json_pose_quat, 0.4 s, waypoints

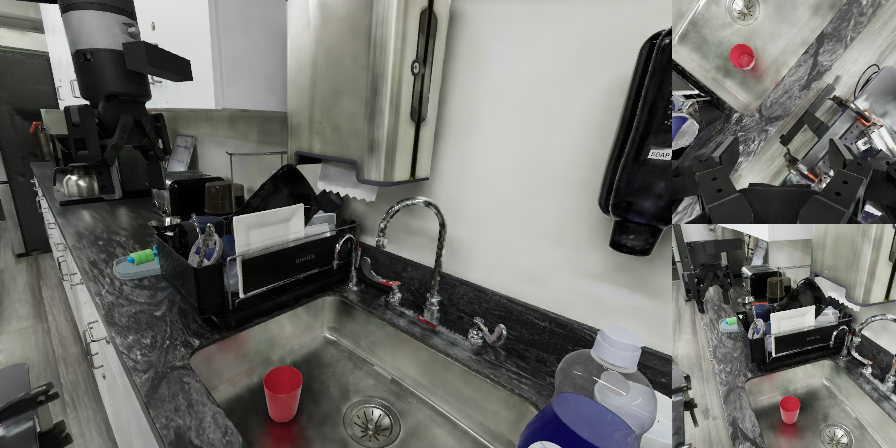R 352 28 344, 4 -11 -99, -77 -64 4, 78. Camera 244 -462 434, 67 69 -29, 72 -69 4
{"arm": {"position": [0.352, 0.028, 0.344], "rotation": [0.042, 0.904, -0.423, 0.040], "gripper": 0.078}}

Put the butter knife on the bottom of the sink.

{"arm": {"position": [0.432, 0.120, 0.334], "rotation": [0.164, 0.766, -0.596, 0.177], "gripper": 0.052}}
